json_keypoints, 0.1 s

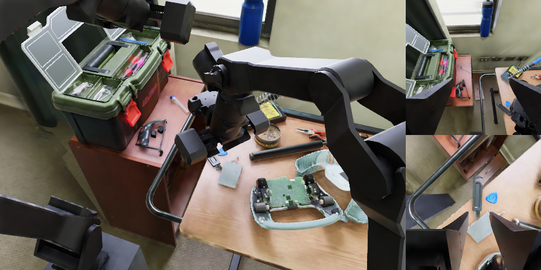R 293 82 53, 13 17 -98, 76 -65 -1, 32. L 349 228 283, 76 -1 -65, -2 -100 0, 86. Camera -108 -30 554, 64 23 -74, 34 -94 0
{"right": {"points": [278.0, 61.5, 170.1, 273.7, 98.2, 53.1, 313.2, 64.9, 52.6]}, "left": {"points": [258.3, 229.6, 361.7, 348.1, 175.3, 283.0, 350.0, 281.3, 283.5]}}

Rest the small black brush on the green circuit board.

{"right": {"points": [275.9, 68.3, 162.5, 272.1, 105.9, 45.5, 312.7, 71.2, 45.2]}, "left": {"points": [258.3, 229.6, 361.9, 348.2, 175.3, 283.3, 350.0, 281.3, 283.8]}}
